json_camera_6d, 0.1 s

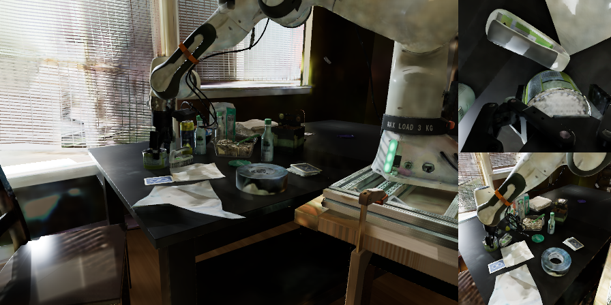R -246 15 1043, -7 97 25, -18 23 -95, 87. Camera 309, 0 -97 -24
{"arm": {"position": [-0.246, 0.015, 1.043], "rotation": [0.980, 0.116, -0.158, -0.182, 0.235, -0.955], "gripper": 0.087}}

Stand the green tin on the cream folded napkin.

{"arm": {"position": [-0.266, 0.021, 1.049], "rotation": [0.978, 0.127, -0.168, -0.194, 0.238, -0.951], "gripper": 0.088}}
